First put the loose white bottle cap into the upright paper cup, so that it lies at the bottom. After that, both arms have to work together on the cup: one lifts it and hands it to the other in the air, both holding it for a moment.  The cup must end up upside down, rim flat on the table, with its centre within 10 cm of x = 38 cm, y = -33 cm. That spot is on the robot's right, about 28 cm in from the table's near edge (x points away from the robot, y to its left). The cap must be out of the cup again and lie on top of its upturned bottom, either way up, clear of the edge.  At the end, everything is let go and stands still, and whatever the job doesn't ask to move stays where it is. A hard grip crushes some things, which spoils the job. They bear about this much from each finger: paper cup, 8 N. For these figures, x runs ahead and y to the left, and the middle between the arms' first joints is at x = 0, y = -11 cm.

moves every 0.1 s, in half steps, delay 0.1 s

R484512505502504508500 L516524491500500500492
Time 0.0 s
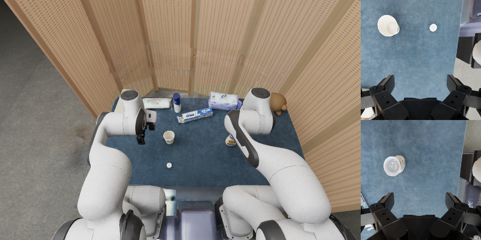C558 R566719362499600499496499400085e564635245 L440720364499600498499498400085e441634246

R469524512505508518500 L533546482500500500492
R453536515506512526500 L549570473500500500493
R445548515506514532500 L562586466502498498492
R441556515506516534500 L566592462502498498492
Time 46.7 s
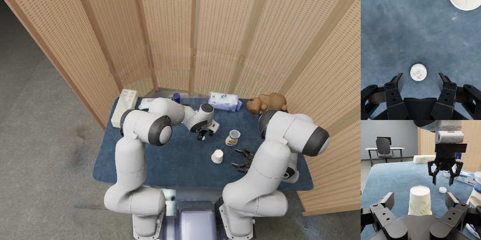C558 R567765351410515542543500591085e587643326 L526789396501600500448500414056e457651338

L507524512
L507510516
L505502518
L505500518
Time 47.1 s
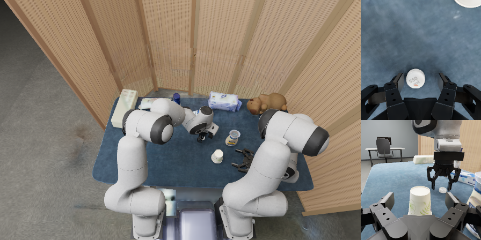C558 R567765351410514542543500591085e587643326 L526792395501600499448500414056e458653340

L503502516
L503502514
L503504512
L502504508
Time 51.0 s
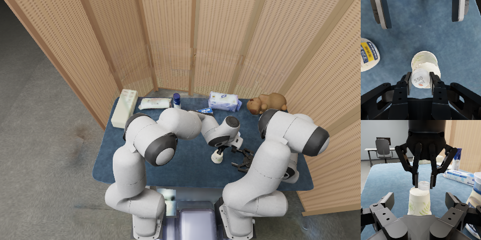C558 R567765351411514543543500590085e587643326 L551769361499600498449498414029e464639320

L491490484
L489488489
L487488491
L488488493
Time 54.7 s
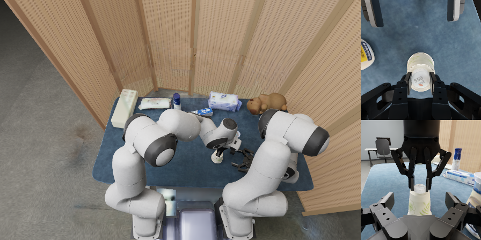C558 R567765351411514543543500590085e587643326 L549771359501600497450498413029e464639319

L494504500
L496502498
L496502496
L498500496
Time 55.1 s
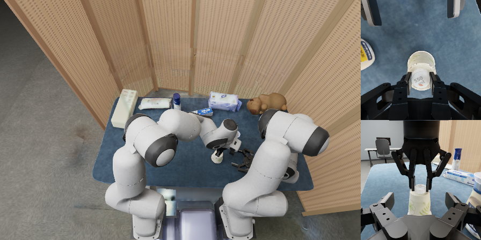C558 R567765351411514543543500590085e587643326 L549771360500600499449499414029e464639319

L496500498500498500521
L496500498500498500521
L496500498500500500521
L496498498500500500511
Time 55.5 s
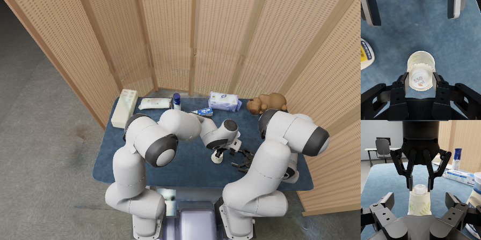C558 R567765351411514543543500590085e587643326 L549772359500600500449499414044e464639319

hold
L500496502
L500496502
L500496502
L498496502
L498496502
L498496502
L498470502
L498446502
L496420500
L490402497
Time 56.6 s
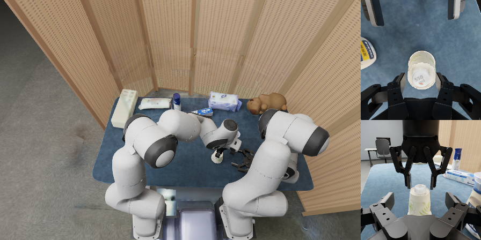C558 R567765351411514543543500590085e587643326 L549769360501600500450501413050e463637317

L480390495
L474384494
L476416493
L481448491
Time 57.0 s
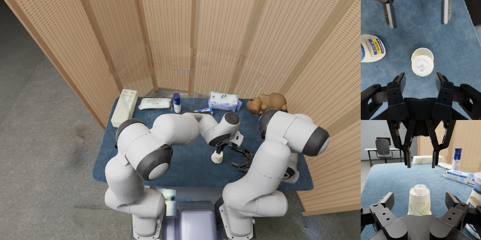C558 R567765351411514543543500590085e587643326 L548754361501600501451502413050e460633307

L487480489496504502500
L493500484492504500500
L493506484490504501500
L493504484492504500500
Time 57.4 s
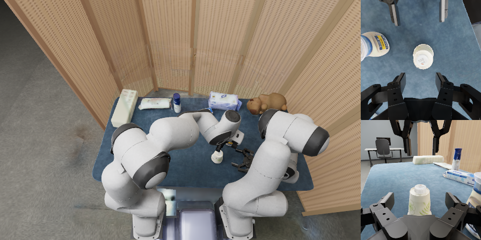C558 R567765351411514543543500590085e587643326 L547750361500600503451503413050e459631302

L495502490494502500500
L500500492
L502498496
hold
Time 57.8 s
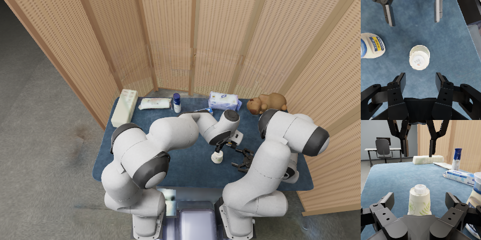C558 R567765351411514543543500590085e587643326 L546750359500600500450500413050e459631302

hold
hold
hold
hold
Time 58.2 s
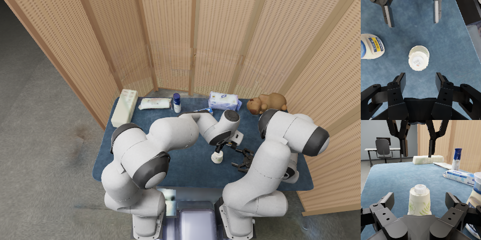C558 R567765351411514543543500590085e587643326 L546750359500600500450500414050e459631302

hold
hold
hold
hold
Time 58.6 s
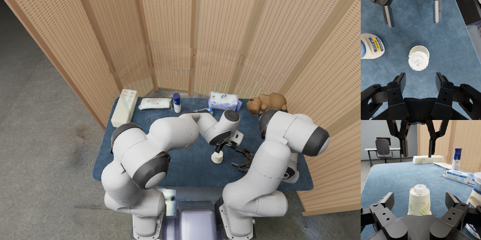C558 R567765351411514543543500590085e587643326 L546750359500600500450500414050e459631302

hold
hold
hold
hold
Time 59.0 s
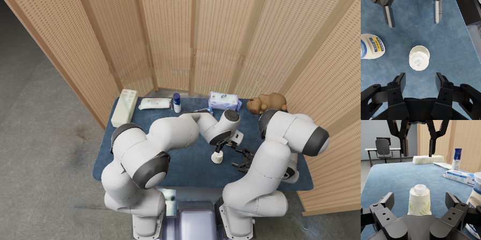C558 R567765351411514543543500590085e587643326 L546750359500600500450500414050e459631302

done
